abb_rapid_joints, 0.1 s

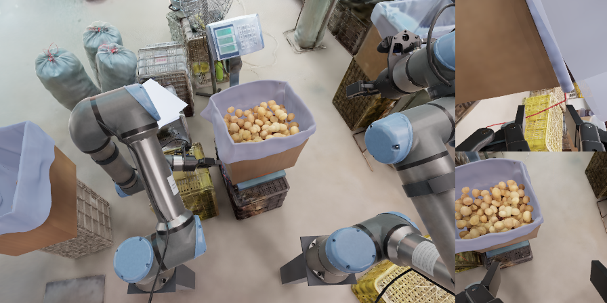R joints -72 -54 -111 -78 83 15, 370 -361 1202, 48 2 -88, 1 -100 -2, 88. L joints -69 -142 -130 -32 23 53, 455 77 666, 12 -94 -33, -26 -35 90, 42. Camera -110 25 1754, 50 0 -87, -4 -100 -3
T_ROB_R: MoveAbsJ [-72.3,-53.6,-110.8,-77.5,82.9,14.7], vmax, fine, tool0;
T_ROB_R: g_MoveTo 87.6;
T_ROB_L: MoveAbsJ [-68.9,-141.8,-130.2,-31.9,23.1,53.1], vmax, fine, tool0;
T_ROB_L: g_MoveTo 42.5;

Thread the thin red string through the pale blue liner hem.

T_ROB_L: MoveAbsJ [-68.2,-144.2,-130.5,-29.7,23.2,64.7], vmax, fine, tool0;
T_ROB_L: g_MoveTo 42.2;
